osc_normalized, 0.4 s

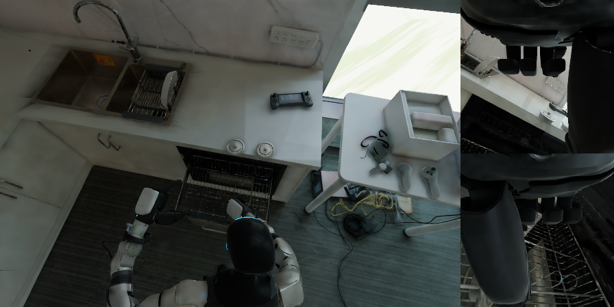R 356 -23 -246, 57 -15 -81, -23 -97 1, 95, tips -7 -54 199, -6 -168 207, 2 -81 117, 27 -85 123, 49 -87 125. L 310 205 138, 37 -85 -37, -82 -11 -56, 105, tips -30 -38 209, -28 -161 211, -24 -74 121, -47 -80 116, -69 -87 113. Camera 65 21 996, 43 0 -90, -4 -100 -1

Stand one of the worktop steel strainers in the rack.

[-0.011, 0.022, 0.019, 0.005, -0.002, 0.002, -1.00, 0.000, 0.000, 0.000, 0.000, 0.000, 0.000, 0.000, 0.000, 0.000, 0.000, 0.000, 0.000, 0.000, 0.000, 0.000, 0.000, 0.000, 0.000, 0.000, 0.000, 0.000, -1.00, 0.000, 0.000, 0.000, 0.000, 0.000, 0.000, 0.000, 0.000, 0.000, 0.000, 0.000, 0.000, 0.000, 0.000, 0.000]
